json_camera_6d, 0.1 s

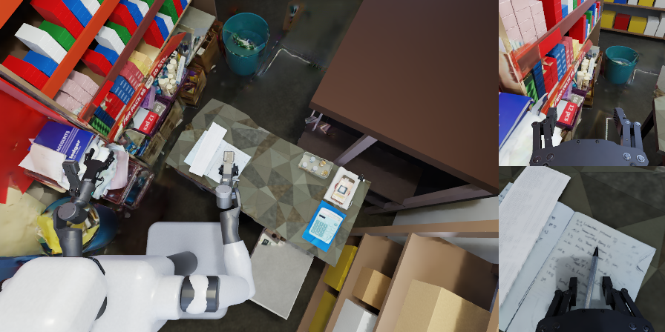R -90 -2 1242, 3 -47 88, 100 5 -1, 33. L -591 -55 1080, 13 -86 49, 99 12 -4, 72. Camera 1225, 0 -24 -97
{"right": {"position": [-0.090, -0.002, 1.242], "rotation": [0.040, -0.882, -0.470, 0.999, 0.050, -0.008], "gripper": 0.033}, "left": {"position": [-0.591, -0.055, 1.080], "rotation": [0.022, -0.487, -0.873, 0.992, 0.121, -0.042], "gripper": 0.072}}

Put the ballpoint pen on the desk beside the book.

{"right": {"position": [-0.090, -0.001, 1.246], "rotation": [0.039, -0.883, -0.468, 0.999, 0.048, -0.008], "gripper": 0.032}, "left": {"position": [-0.591, -0.055, 1.080], "rotation": [0.022, -0.487, -0.873, 0.992, 0.121, -0.042], "gripper": 0.072}}
